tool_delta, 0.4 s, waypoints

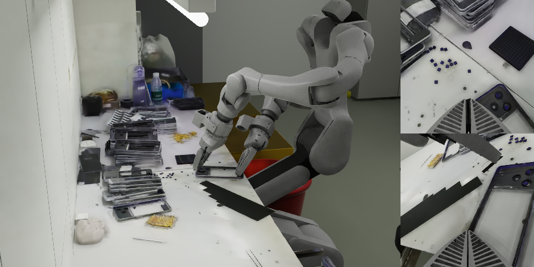R 141 789 1717, -46 61 -64, -39 51 77, 0. L -11 765 1713, -37 89 28, 60 0 80, 3. Camera 809, 0 35 94, 100 0 0

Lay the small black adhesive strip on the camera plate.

R500500500 L501535506490497520497
